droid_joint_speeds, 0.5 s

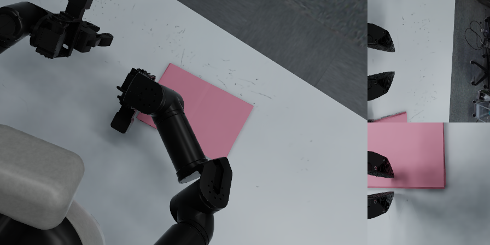R joints -56 -5 72 -71 66 -32 72, 477 86 20, 33 9 -94, -10 99 6, 25. L joints -22 47 -15 -113 111 58 74, 499 275 152, 58 4 -82, 6 -100 -1, 36. Camera 170 -241 1215, 22 16 -96, 58 -82 0

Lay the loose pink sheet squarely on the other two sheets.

[-0.05, -0.17, -0.16, -0.42, -0.27, -0.04, 0.40, 0.63, 0.00, 0.00, 0.00, 0.00, 0.00, 0.00, 0.00, 0.62]
